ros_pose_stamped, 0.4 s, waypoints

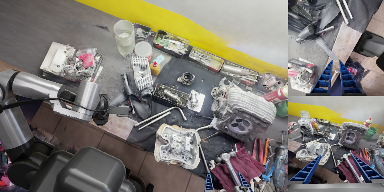R 241 -417 213, 77 28 -58, 36 -93 3, 101. L 286 96 106, 13 -3 -99, -93 -36 -11, 19. Camera 182 -132 1004, 26 11 -96, 41 -91 0
right_pose: {position: {x: 0.2408, y: -0.4171, z: 0.2131}, orientation: {x: -0.871, y: -0.171, z: -0.454, w: 0.071}}
right_gripper: {position: 0.1010}
left_pose: {position: {x: 0.2857, y: 0.0959, z: 0.1065}, orientation: {x: -0.822, y: 0.565, z: -0.063, w: 0.023}}
left_gripper: {position: 0.0193}

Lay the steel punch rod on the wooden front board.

left_pose: {position: {x: 0.3252, y: -0.0576, z: 0.0792}, orientation: {x: -0.927, y: 0.369, z: -0.057, w: -0.024}}
left_gripper: {position: 0.0184}
